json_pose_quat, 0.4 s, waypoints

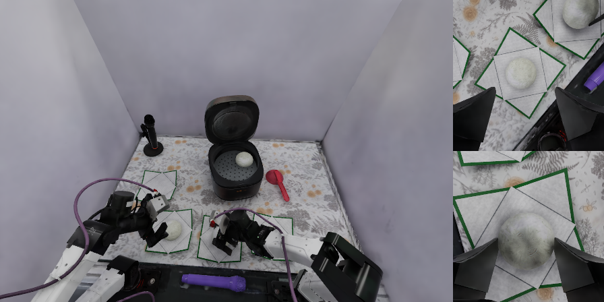R 172 -11 38, 20 74 -65, 97 -25 1, 80. L 164 212 151, 46 -54 -71, -76 -65 -1, 91. Camera -72 -45 850, 66 4 -75, 7 -100 1
{"right": {"position": [0.172, -0.011, 0.038], "rotation": [0.254, -0.718, -0.556, -0.333], "gripper": 0.080}, "left": {"position": [0.164, 0.212, 0.151], "rotation": [0.157, 0.838, -0.390, 0.348], "gripper": 0.091}}

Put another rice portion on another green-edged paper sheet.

{"right": {"position": [0.171, -0.010, 0.037], "rotation": [0.258, -0.714, -0.559, -0.334], "gripper": 0.077}, "left": {"rotation": [0.157, 0.836, -0.391, 0.351], "gripper": 0.092}}
